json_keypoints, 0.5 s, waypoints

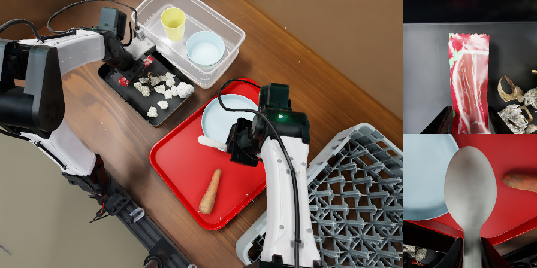R 305 52 120, -19 32 -93, -85 -53 -1, 16. L 311 436 28, 31 4 -95, 0 -100 -5, 28. Camera 142 4 772, 20 18 -96, 70 -72 1
{"right": {"points": [327.1, 13.4, 231.9, 319.8, 61.2, 120.6, 289.3, 42.2, 120.2]}, "left": {"points": [273.3, 430.4, 141.9, 310.8, 411.6, 26.9, 310.7, 459.9, 29.1]}}

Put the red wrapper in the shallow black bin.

{"right": {"points": [326.9, 13.3, 231.9, 318.0, 60.1, 120.6, 291.2, 43.3, 120.2]}, "left": {"points": [273.6, 430.6, 144.0, 311.5, 403.1, 28.6, 311.4, 469.4, 31.9]}}
